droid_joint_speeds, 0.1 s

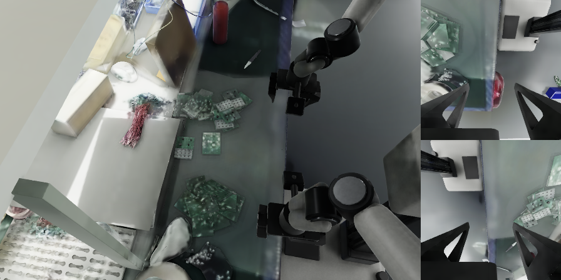R joints -54 73 -75 -141 -6 59 -57, 302 -184 143, -1 -1 -100, 100 -1 -1, 88. L joints -54 74 -75 -141 -6 59 -57, 295 192 140, -3 2 -100, -100 -4 3, 89. Camera 435 379 821, 9 -50 -86, -98 -18 0

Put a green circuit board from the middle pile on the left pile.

[0.02, -0.51, 0.10, 0.45, -0.11, -0.01, -0.20, 0.17, 0.00, 0.00, 0.00, 0.00, 0.00, 0.00, 0.00, 0.01]
